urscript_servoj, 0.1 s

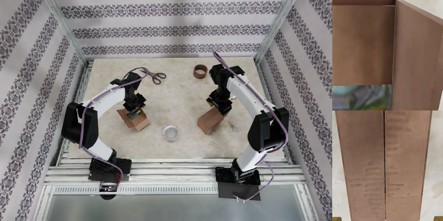R joints 21 97 85 -79 0 69, 275 -192 154, -2 -1 -100, -74 -67 2, 51. L joints -15 88 61 -51 8 -62, 285 191 94, 16 -18 -97, 67 -70 24, 10. Camera -193 -7 925, 50 6 -87, 9 -100 -2
servoj([0.3736, 1.6859, 1.4868, -1.3868, -0.0059, 1.2125]) # right
rq_move(115) # right
servoj([-0.2656, 1.5360, 1.0611, -0.8846, 0.1369, -1.0809]) # left
rq_move(228) # left

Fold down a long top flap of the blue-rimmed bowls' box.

rq_move(111) # right
servoj([-0.2515, 1.5025, 1.0406, -0.8482, 0.1652, -1.0561]) # left
rq_move(231) # left
